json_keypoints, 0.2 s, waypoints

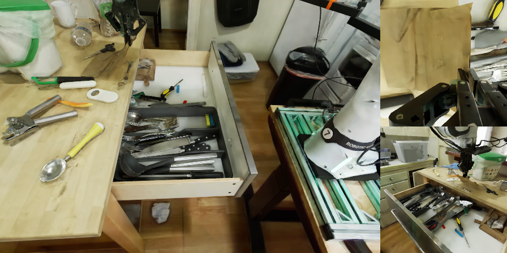R 698 -286 111, 11 -2 -99, -99 11 -11, 9. Camera 498 364 425, -4 -65 -76, -100 -1 6
{"arm": {"points": [684.3, -283.8, 229.8, 711.7, -287.3, 112.2, 683.4, -284.2, 109.0]}}

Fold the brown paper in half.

{"arm": {"points": [669.6, -277.5, 229.0, 691.9, -280.0, 110.7, 671.7, -277.8, 108.6]}}
